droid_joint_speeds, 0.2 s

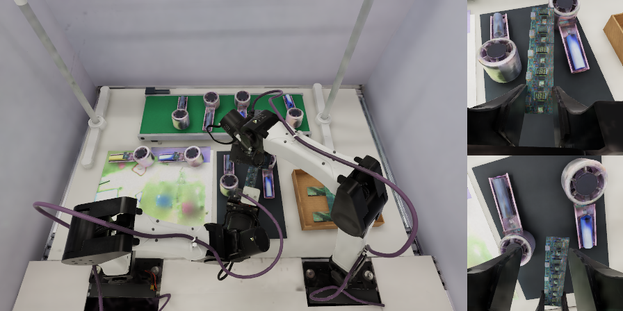R joints 45 107 96 -63 21 54, 300 -44 135, 43 -8 -90, -19 -98 0, 54. L joints -85 97 47 5 -65 -43, 183 -34 94, 93 -20 -29, -21 -98 2, 28. Camera -113 9 851, 52 0 -86, 2 -100 2

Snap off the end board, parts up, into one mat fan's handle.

[0.01, -0.01, -0.02, 0.01, 0.03, 0.01, 0.37, 0.00, -0.01, 0.00, 0.03, -0.01, 0.01, 1.00]
